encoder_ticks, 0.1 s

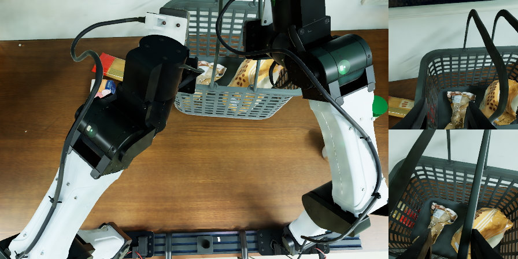R joints 24 103 140 -74 11 12, 412 -105 437, 79 15 -59, 16 -99 -4, 36. L joints -42 86 114 -54 -27 -12, 351 59 473, 91 -19 -38, -19 -98 3, 33. Camera 23 24 894, 36 0 -93, -2 -100 -1
2318,3221,3637,1202,2171,2185,36,1575,3022,3347,1434,1739,1912,33

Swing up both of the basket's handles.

2317,3219,3611,1198,2184,2223,35,1568,3016,3342,1429,1767,1901,32
